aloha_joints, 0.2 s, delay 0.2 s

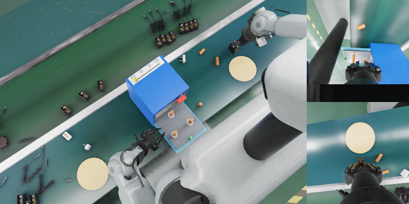R joints -10 4 -59 94 -71 40 -22, 364 -501 50, 17 -2 -99, 13 99 0, 26. L joints 95 -64 -39 -125 -164 -10 -78, 213 94 147, 11 -73 -67, 99 15 0, 25. Camera 89 247 1242, 22 -18 -96, -58 -81 1
[1.659, -1.120, -0.677, -2.189, -2.865, -0.174, -1.362, 0.28, -0.167, 0.071, -1.038, 1.635, -1.234, 0.700, -0.382, 0.29]

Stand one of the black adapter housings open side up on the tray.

[1.573, -1.198, -0.706, -2.126, -2.784, -0.267, -1.318, 0.29, -0.158, 0.041, -1.032, 1.822, -1.206, 0.692, -0.493, 0.17]
